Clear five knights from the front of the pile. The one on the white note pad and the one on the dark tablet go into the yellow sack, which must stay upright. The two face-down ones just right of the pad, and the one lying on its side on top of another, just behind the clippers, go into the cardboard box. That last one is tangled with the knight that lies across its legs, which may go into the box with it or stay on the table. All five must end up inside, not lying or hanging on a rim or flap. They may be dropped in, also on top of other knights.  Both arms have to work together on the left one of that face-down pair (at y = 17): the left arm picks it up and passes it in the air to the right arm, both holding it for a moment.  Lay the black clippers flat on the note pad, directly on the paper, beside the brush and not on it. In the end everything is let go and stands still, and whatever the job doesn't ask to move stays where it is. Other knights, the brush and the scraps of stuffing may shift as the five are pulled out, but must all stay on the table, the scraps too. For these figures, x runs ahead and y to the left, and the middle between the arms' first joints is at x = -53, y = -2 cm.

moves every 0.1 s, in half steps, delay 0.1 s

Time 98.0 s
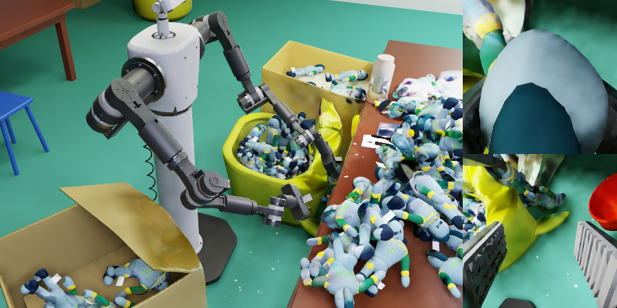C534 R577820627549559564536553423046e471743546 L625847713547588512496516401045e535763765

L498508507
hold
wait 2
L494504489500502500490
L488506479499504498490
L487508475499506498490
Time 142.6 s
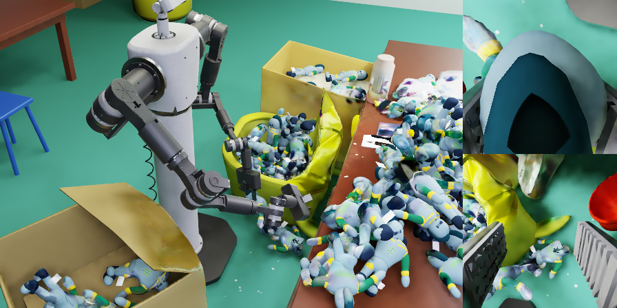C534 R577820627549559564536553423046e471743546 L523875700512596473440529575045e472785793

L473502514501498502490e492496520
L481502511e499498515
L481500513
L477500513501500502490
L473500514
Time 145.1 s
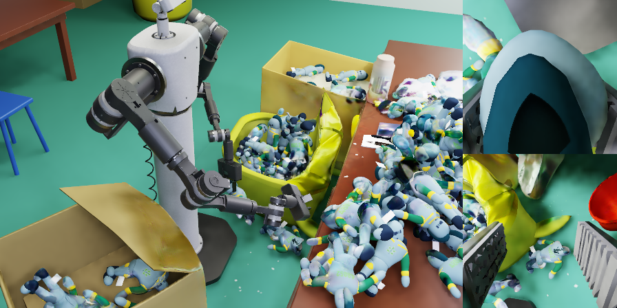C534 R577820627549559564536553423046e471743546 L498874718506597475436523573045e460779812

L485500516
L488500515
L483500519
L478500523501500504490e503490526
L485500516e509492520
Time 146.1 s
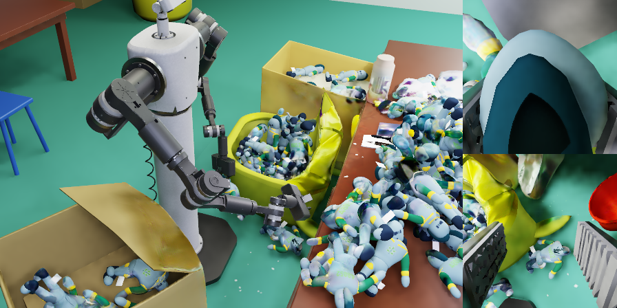C534 R577820627549559564536553423046e471743546 L490874727502597476435520573045e458775820

L486500514e507494514
L490500512501500502490e509494514
L491500512
L491498512
L491500510
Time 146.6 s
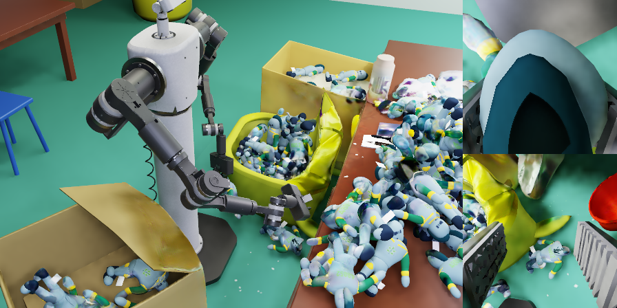C534 R577820627549559564536553423046e471743546 L487874730501597476435518573045e458774823

L492500507501502502490
L494500506
L496500508
L494500506
L494500506
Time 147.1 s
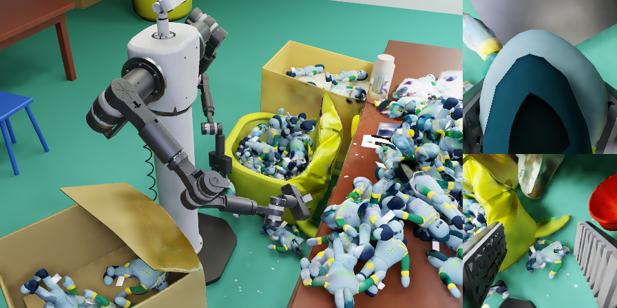C534 R577820627549559564536553423046e471743546 L486874732500597477435518574045e457773825

L496500506
L496500506
L495500504501500502490
L495500504
L497500503
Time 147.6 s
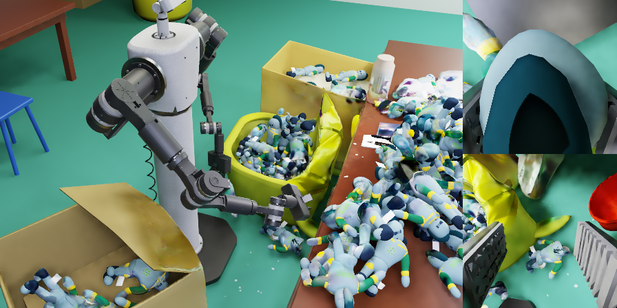C534 R577820627549559564536553423046e471743546 L485874733499597477435517574045e457772826

L497500503
L497500503
L497498503
L498500505
L498500505e509498507
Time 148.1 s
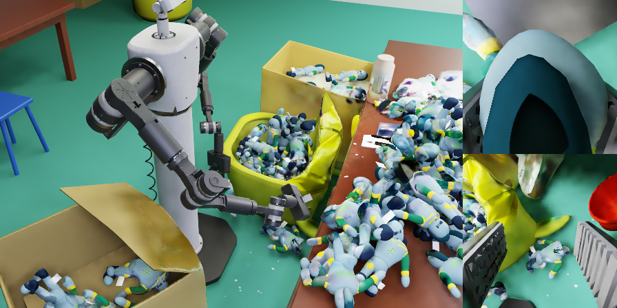C534 R577820627549559564536553423046e471743546 L484873734499597477435517574045e457772827

L495500504e509498507
L495500504
hold
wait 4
L522470477500502500490
L543442455499504498490
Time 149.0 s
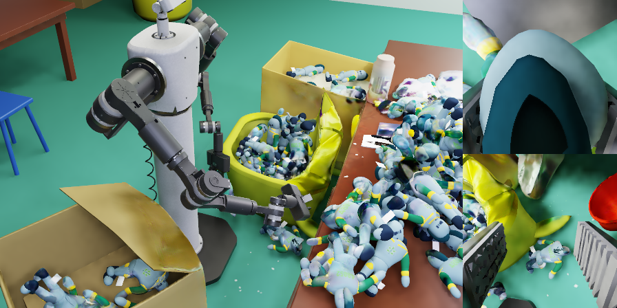C534 R577820627549559564536553423046e471743546 L484871734498597478435516574045e461772826

L557430441495506493490
L557430439495506493490
L559436440498506494490
L564442436497508492490
L562466460498512490490e620496480
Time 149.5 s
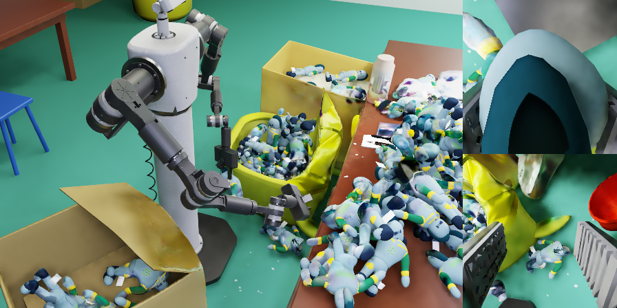C534 R577820627549559564536553423046e471743546 L498854718502597475440521577045e476776821

L543490478500506494490
L525500482499502498490
L525502482499504498490e473514478
L527502482e459518475
L518502481499500498490
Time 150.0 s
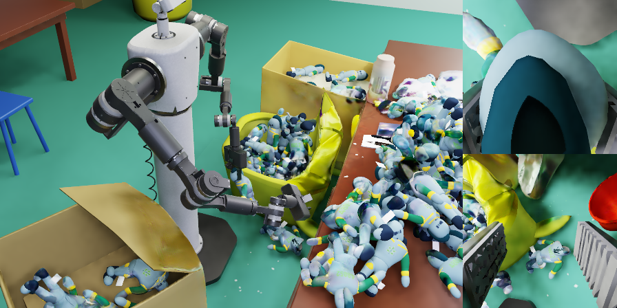C534 R577820627549559564536553423046e471743546 L507853713504597475444523579045e487777816

L523500481
L515500488e470512481
L517500488499502498490e462514478
L515502482497502499490
L524502483
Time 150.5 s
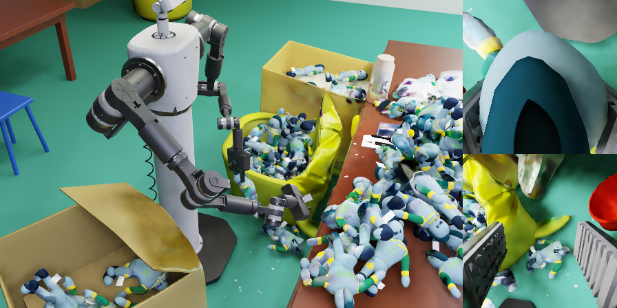C534 R577820627549559564536553423046e471743546 L511854709505597475445524580045e481780810

L524502485499504498490e491510476
L525502482501504496490e486510473
L525502480
L523502481499502498490
L517500488
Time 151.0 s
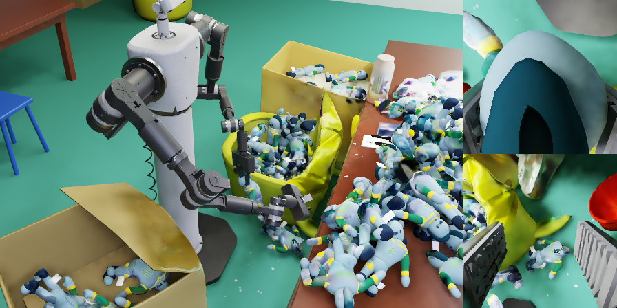C534 R577820627549559564536553423046e471743546 L517854705506596474447525581045e482782805

L517502489499502498490e489506483
L522502485499504498490e492508477
L523502481
L525502482499502496490
L526502484501504496490
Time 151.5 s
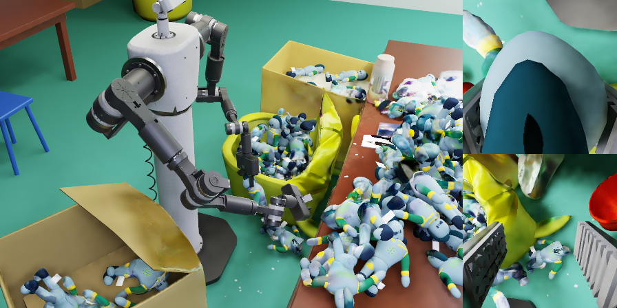C534 R577820627549559564536553423046e471743546 L522855702507596473450527582045e483783800

L524502485
L525500482499504498490
L517500488e496504482
L519500489499502496490e493504481
L520502484
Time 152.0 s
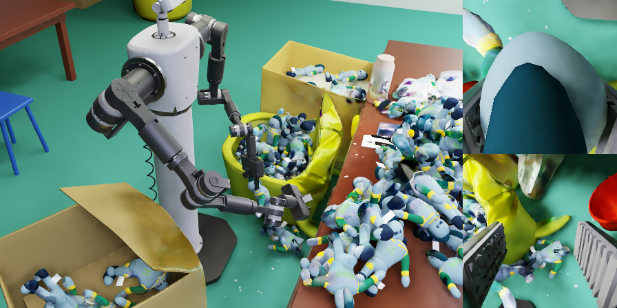C534 R577820627549559564536553423046e471743546 L528856698509596473452528584045e486783796

L522504484501502497490
L525502482501504497490
L527500482
L528500483499504496490
L525502482
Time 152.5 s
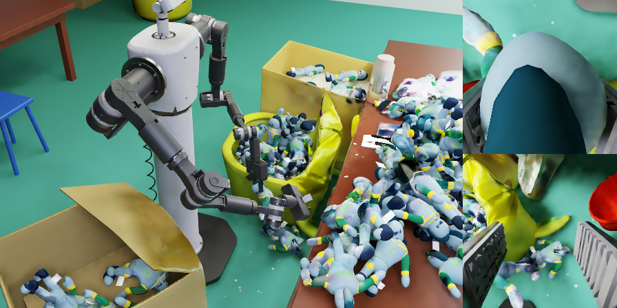C534 R577820627549559564536553423046e471743546 L534856694510596473455529584045e489783792

L516502490
L517500488499502498490
L522502485499504498490
L526502484501504497490e509502478
L526502484501502496490e506502476
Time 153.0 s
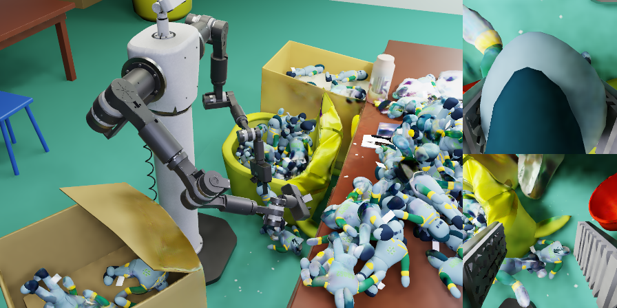C534 R577820627549559564536553423046e471743546 L539857690511596472458530586045e493783789

L523500481499502496490
L524500483
L525502482499504498490
L517500488
L517500489
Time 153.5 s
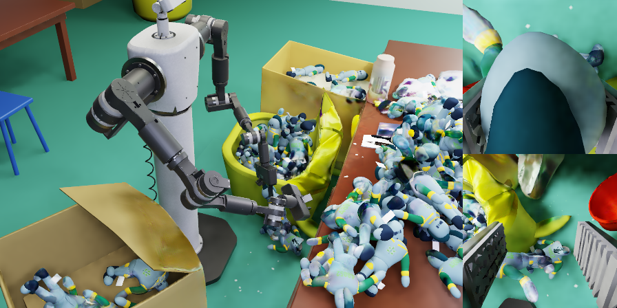C534 R577820627549559564536553423046e471743546 L545858687512595472460531586045e497783784

L522502485499502498490
L526502484501504496490
L524502483
L524502483499504498490
L525500482
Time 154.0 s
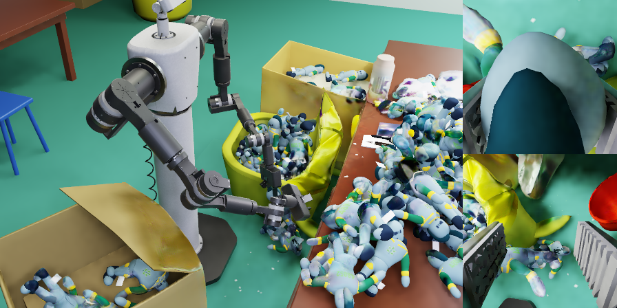C534 R577820627549559564536553423046e471743546 L550859683513595471463532587045e500782780

L526500484501502496490
L517500488
L515502488
L522502484499504498490
L525500482
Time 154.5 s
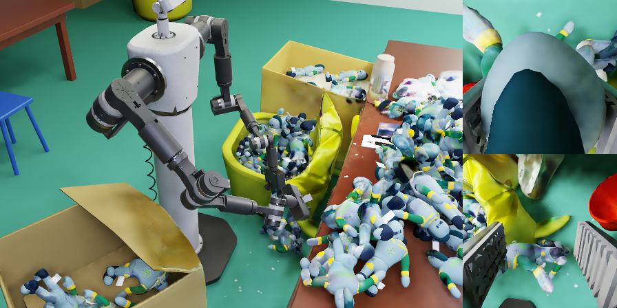C534 R577820627549559564536553423046e471743546 L556859679515595471465532588045e504781776

L524500485499502498490
L525500482499504498490
L525502482499504498490
L526502484499502496490
L517500489
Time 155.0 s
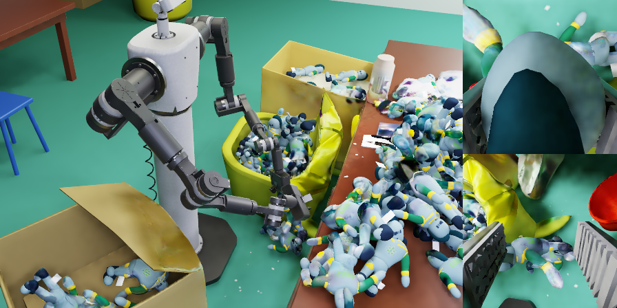C534 R577820627549559564536553423046e471743546 L562860675516594470468534589045e509779772

L514508491501502497490
L517514488
L519516487499504498490
L520516484
L521516488501504497490
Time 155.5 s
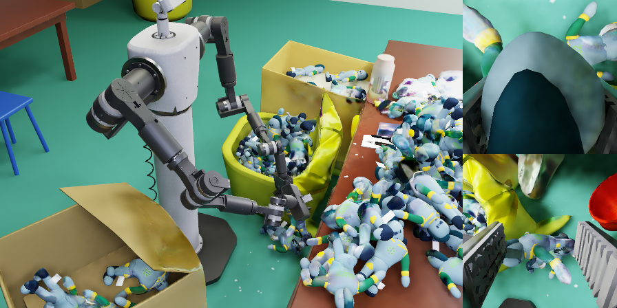C534 R577820627549559564536553423046e471743546 L566863672517594470471534589045e511778768

L520514486
L514510491
L506516494499502498490
L503524497
L500528500500502500490
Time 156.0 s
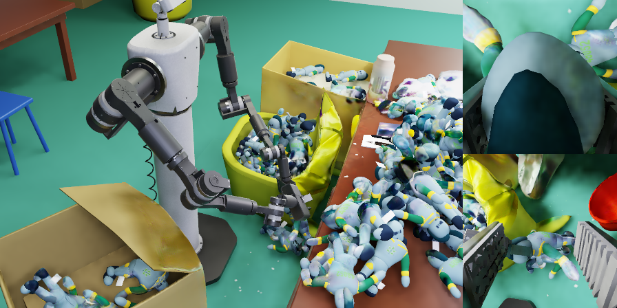C534 R577820627549559564536553423046e471743546 L569868670518593469473535590045e513777764

L502528499
L502528499499502498490
L502526499
L500526500502502499490
L500518500
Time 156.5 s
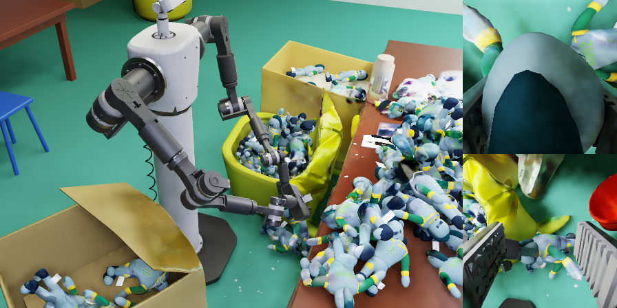C534 R577820627549559564536553423046e471743546 L569876670518593469475535590045e513777762

L501516497
L501518497500502500490
L502516499
L502514499499502498490
L500514500
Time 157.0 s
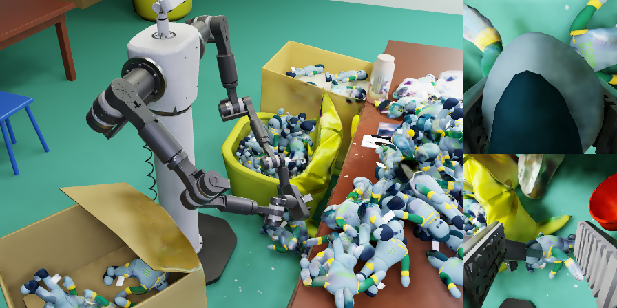C534 R577820627549559564536553423046e471743546 L570880670518593468476535590045e513776759

L500514500
L500512500
L501510497
L502508499500502500490
L500508500
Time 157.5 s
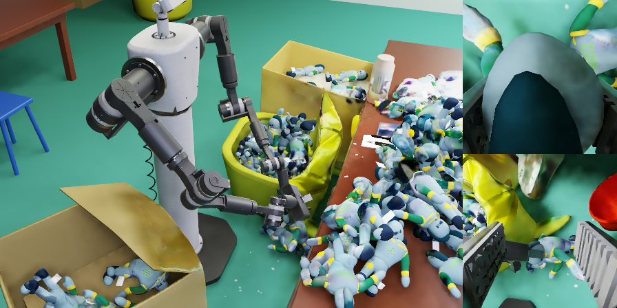C534 R577820627549559564536553423046e471743546 L570883670518593468477536591045e513776757

L500508500
L500506500
L502504499
L502506499
L501504497
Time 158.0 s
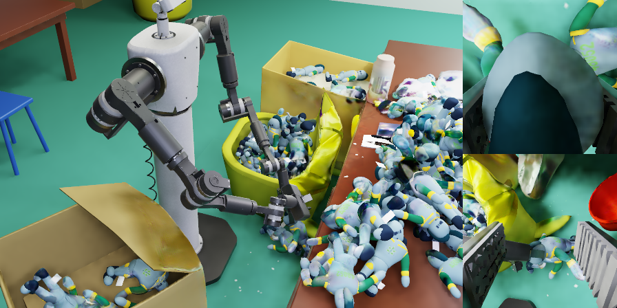C534 R577820627549559564536553423046e471743546 L570885670518593468477535591045e514775756

L499504498
L500504500
L500506500500502500490
L502504499
L500504500
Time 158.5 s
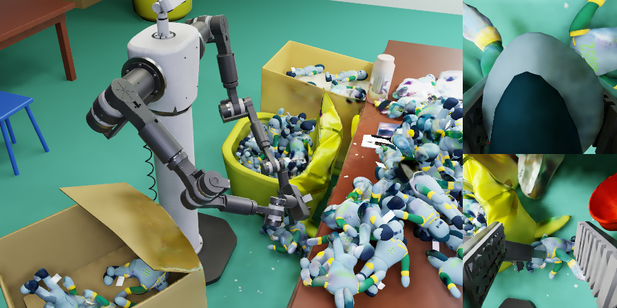C534 R577820627549559564536553423046e471743546 L570886670518593468478536591045e514775755

L500504500
L500506500
L502504499
L500504500
hold
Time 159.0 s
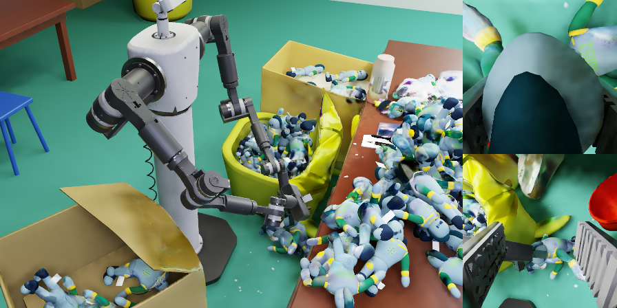C534 R577820627549559564536553423046e471743546 L570887670518593468478536591045e514775755

hold
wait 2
L489498504
L478496510501500502490
L476498511
L477500513503498501490
